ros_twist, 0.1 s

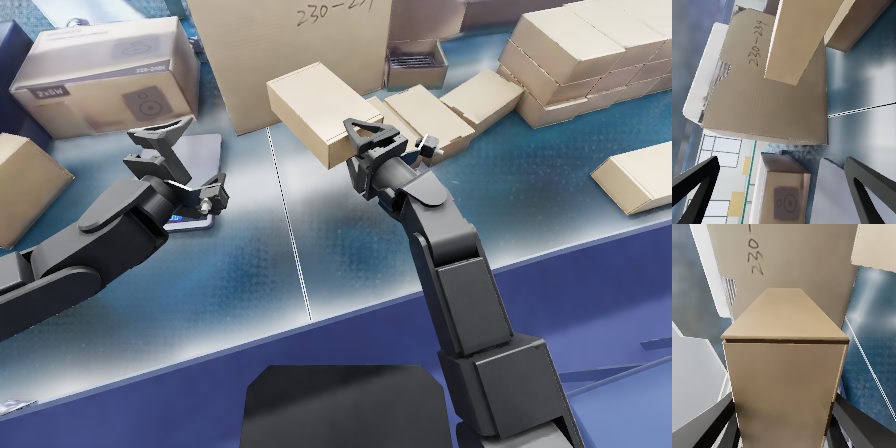R 582 1 165, 81 59 0, -1 1 -100, 55. L 542 229 176, 93 -35 -14, -21 -19 -96, 99. Base. Camera 217 24 517, 50 0 -87, 0 -100 0

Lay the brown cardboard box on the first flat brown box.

right_twist: {linear: {x: 0.031, y: -0.148, z: -0.031}, angular: {x: -0.18, y: -0.02, z: -0.15}}
right_gripper: {position: 0.015}
left_twist: {linear: {x: -0.012, y: 0.241, z: 0.007}, angular: {x: -0.53, y: 0.71, z: 0.48}}
left_gripper: {position: 0.100}
cmd_vel: {linear: {x: 0.000, y: 0.000}, angular: {z: 0.00}}
